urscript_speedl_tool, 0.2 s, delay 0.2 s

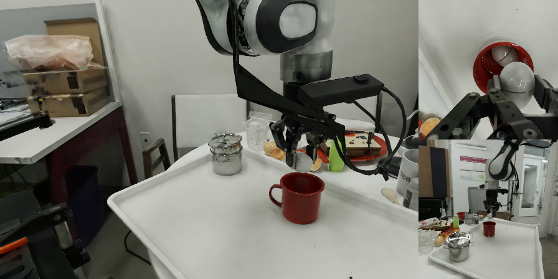R 167 278 508, 1 100 -2, -95 1 -30, 39. Camera 423, -3 39 92, 100 7 0

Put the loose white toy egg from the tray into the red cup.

speedl(in_tool([0.001, 0.002, -0.001, -0.03, 0.00, 0.00]), a=5)
rq_move(254)
